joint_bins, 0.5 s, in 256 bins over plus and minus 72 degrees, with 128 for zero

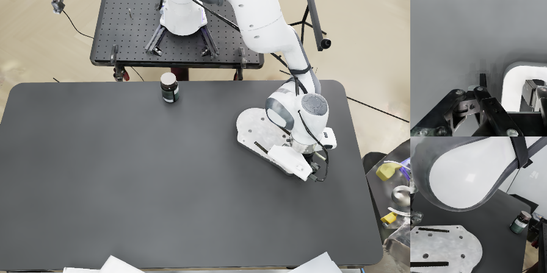R joints 26 55 8 -91 -16 155 -93, 609 393 17, 17 8 -98, -68 -72 -17, 45. Camera 1031 79 1109, -45 0 -89, 0 100 0

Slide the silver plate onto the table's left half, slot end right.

123 141 127 155 134 112 135 130
